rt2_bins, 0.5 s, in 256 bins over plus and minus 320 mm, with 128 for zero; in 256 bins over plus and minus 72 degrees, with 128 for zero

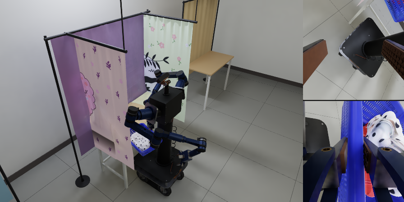R 44 122 94, -44 59 -68, 18 80 57, 17. L -376 281 101, 63 1 -78, 58 -67 46, 75. Camera -1039 1511 1625, 51 -66 -55, -79 -61 0

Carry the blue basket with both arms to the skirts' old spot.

0 128 128 128 128 128 128 255 136 120 128 125 125 135 1
